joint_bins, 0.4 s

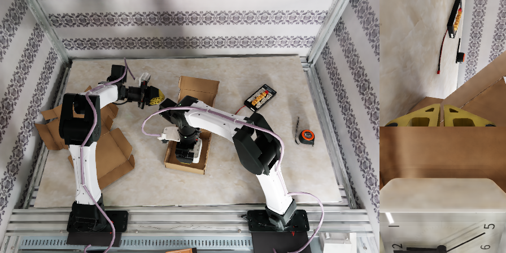R joints 49 120 96 -69 -1 -30, 248 -7 67, -4 -3 -100, 98 -19 -3, 83. L joints -3 128 87 -18 71 -33, 453 102 104, 8 -95 -31, 4 -30 95, 0. Camera -179 -23 966, 50 1 -87, 0 -100 -2

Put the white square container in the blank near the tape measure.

128 133 115 146 128 128 211 128 128 128 128 128 128 0
